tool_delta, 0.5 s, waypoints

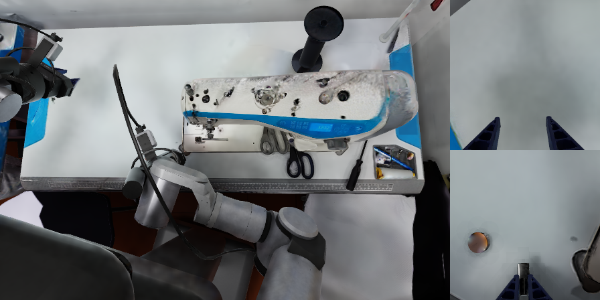R -239 802 108, -30 87 40, 89 9 45, 9. L -495 735 339, 10 84 53, 83 22 -52, 40. Camera 843, -8 98 16, 100 8 0

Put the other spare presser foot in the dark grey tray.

R470490447544502524491 L500500500500500500500
